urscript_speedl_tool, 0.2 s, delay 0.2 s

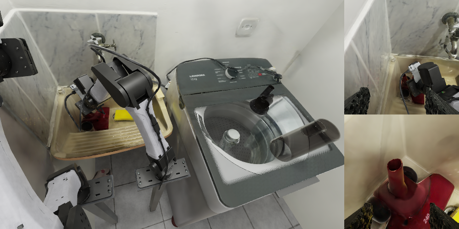R -333 633 523, -52 75 40, 59 -2 80, 56. L -318 237 315, -33 47 82, 93 0 37, 54. Camera 820, 11 77 63, 99 -14 0

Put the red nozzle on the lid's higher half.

speedl(in_tool([0.002, 0.000, -0.002, 0.01, 0.01, 0.01]), a=5) # right
rq_move(105) # right
speedl(in_tool([-0.001, -0.001, -0.002, 0.00, 0.00, 0.00]), a=5) # left
rq_move(106) # left
